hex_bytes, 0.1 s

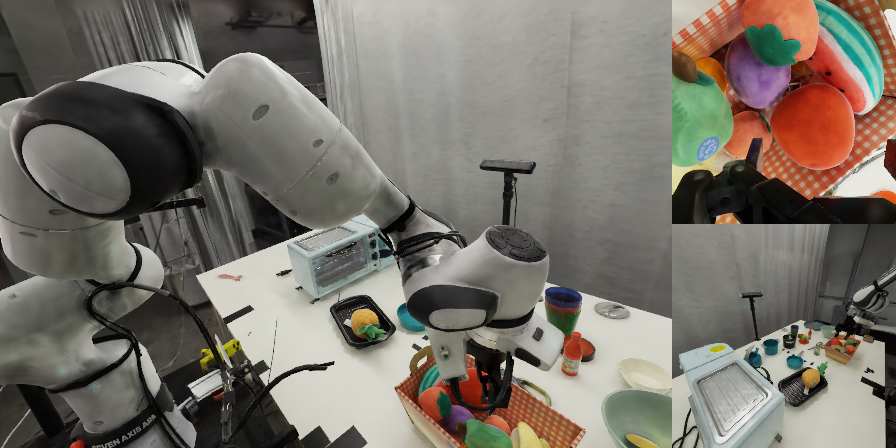R 190 501 443, -1 95 31, 3 -31 95, 88. Camera 636, -5 33 94, 99 16 0

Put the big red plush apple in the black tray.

7FF802871800800800001
